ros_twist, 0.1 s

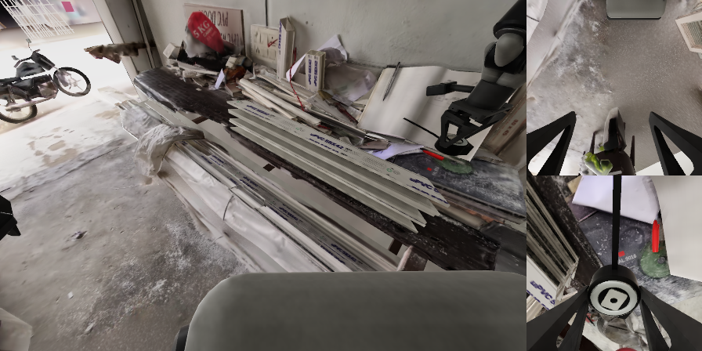R 458 -399 181, -1 -1 -100, 41 -91 0, 56. L 183 480 172, 0 0 -100, -100 1 0, 87. Base. Camera 63 61 468, 70 0 -72, -1 -100 -1

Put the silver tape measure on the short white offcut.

right_twist: {linear: {x: -0.027, y: 0.203, z: -0.009}, angular: {x: -0.02, y: -0.01, z: 0.56}}
right_gripper: {position: 0.015}
left_twist: {linear: {x: 0.000, y: 0.000, z: 0.000}, angular: {x: 0.00, y: 0.00, z: 0.00}}
left_gripper: {position: 0.088}
cmd_vel: {linear: {x: 0.000, y: 0.000}, angular: {z: 0.00}}
